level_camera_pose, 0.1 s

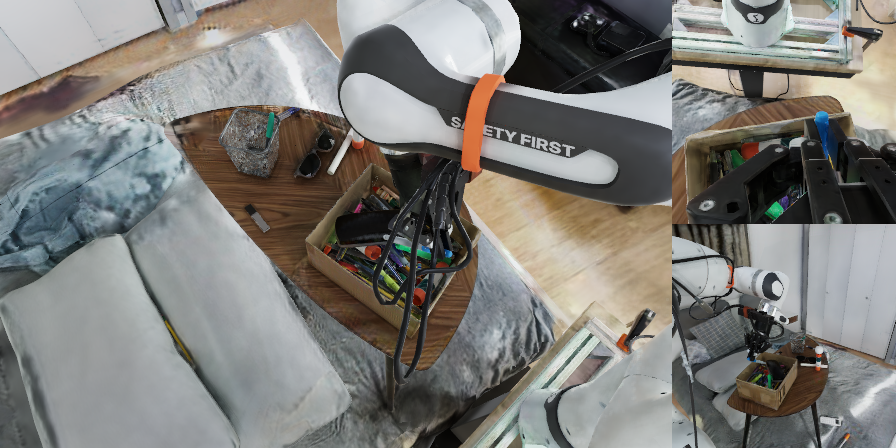R 146 550 245, 33 82 -47, -72 -11 -69, 13. Camera 764, 0 89 45, 100 0 0
R537638311533582453428489431013

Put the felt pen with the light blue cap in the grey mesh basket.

R532627322552578465444499417000
